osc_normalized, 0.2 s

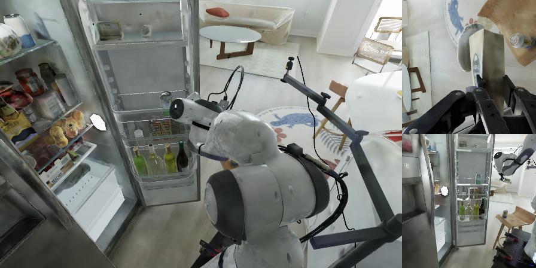R 395 -470 1160, 1 -80 -60, -14 59 -79, 25. Camera -34 215 1778, 46 -59 -67, -79 -61 0

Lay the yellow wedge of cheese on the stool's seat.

[-0.106, -0.123, -0.313, 0.012, 0.035, -0.099, 1.00]
